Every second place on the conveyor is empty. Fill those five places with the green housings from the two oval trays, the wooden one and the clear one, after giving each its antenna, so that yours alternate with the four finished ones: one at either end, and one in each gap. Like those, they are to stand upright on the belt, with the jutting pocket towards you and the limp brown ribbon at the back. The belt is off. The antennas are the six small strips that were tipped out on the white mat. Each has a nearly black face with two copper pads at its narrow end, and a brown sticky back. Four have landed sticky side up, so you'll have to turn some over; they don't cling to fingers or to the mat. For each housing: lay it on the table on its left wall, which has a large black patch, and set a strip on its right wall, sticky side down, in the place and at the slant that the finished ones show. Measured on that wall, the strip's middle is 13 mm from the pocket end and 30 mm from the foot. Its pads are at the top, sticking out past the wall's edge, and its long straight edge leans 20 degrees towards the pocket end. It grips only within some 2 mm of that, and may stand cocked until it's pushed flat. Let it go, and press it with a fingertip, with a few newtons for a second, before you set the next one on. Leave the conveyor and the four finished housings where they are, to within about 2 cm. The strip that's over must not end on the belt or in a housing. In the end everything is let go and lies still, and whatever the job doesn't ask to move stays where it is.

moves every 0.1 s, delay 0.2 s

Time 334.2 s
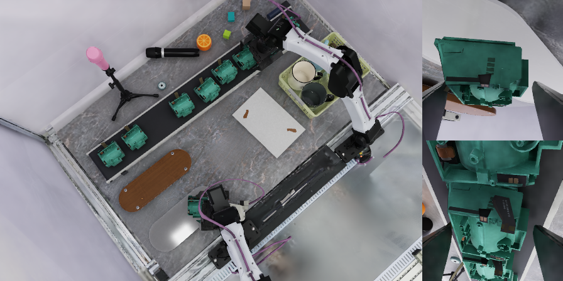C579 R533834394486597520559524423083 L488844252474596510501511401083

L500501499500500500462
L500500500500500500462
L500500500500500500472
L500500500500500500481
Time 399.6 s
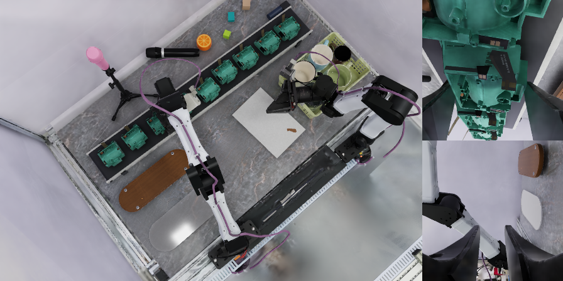C579 R545810337401503489502600502026 L452834329482598507560516422066

L500501497
L500501497
L500501498499500500518
L500501498499500500518
L500500498499499500516
L501498501
L502497503
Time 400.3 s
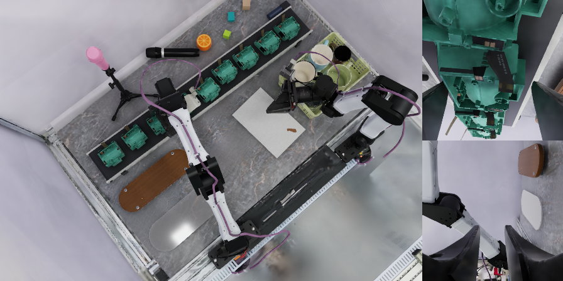C579 R545810337401503489502600502026 L451834328481598505560515421082

L502497504
L501497504
L503487503
L504478502
L506465498
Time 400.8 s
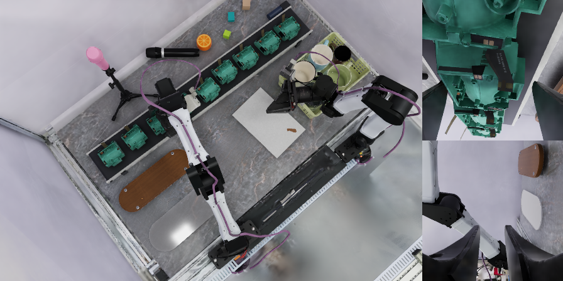C579 R545810337401503489502600502026 L451834328481598505560516421083

L509458494
L518456479498500497500
L527459465495500496500
L535468450493500495500
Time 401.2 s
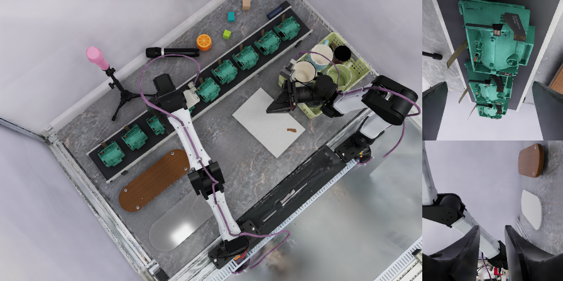C579 R545810337401503489502600502026 L451820330478597511559522423083

L536458448498500497500
L527460467503500500500
L517470487506500501500
L509487503505500501500
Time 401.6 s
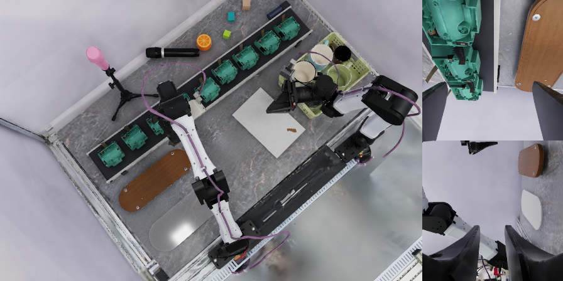C579 R545810337401503489502600502026 L459810313483598501560511421083

L506503505
L506505505
L506505505
L505505504
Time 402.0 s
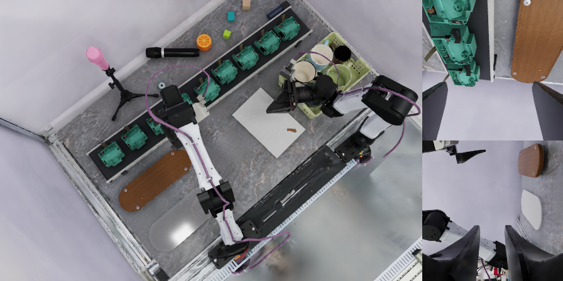C579 R545810337401503489502600502026 L460806312481598505560516422083

L504505503
L501504502
L500502501
hold
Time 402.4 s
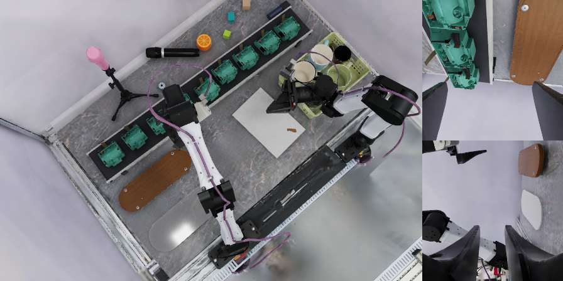C579 R545810337401503489502600502026 L461807313482598505560515421083

hold
hold
hold
hold
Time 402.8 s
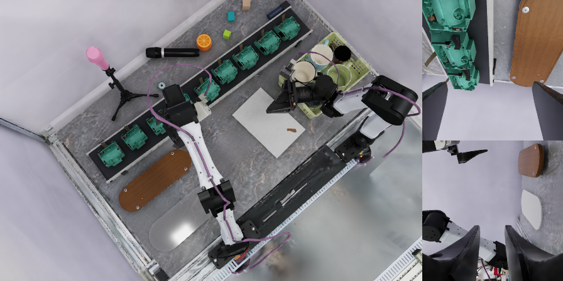C579 R545810337401503489502600502026 L461807313482598505560516422083

hold
hold
hold
hold
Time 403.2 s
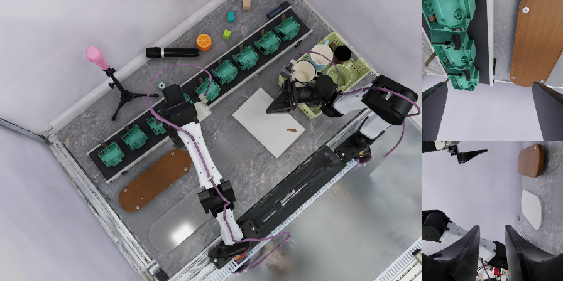C579 R545810337401503489502600502026 L461807313482598505560516422083

hold
hold
hold
hold
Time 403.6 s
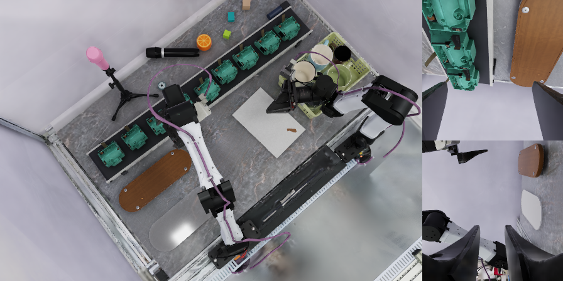C579 R545810337401503489502600502026 L461807313482598505560515422083

hold
hold
hold
hold
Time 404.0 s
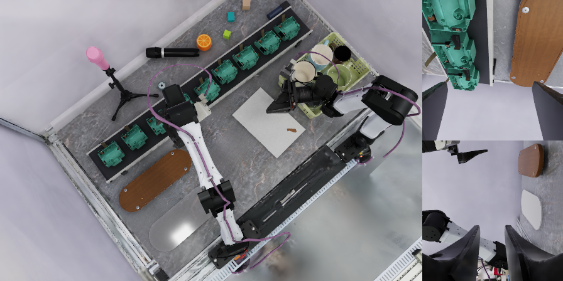C579 R545810337401503489502600502026 L461807313482598505560515422083

done
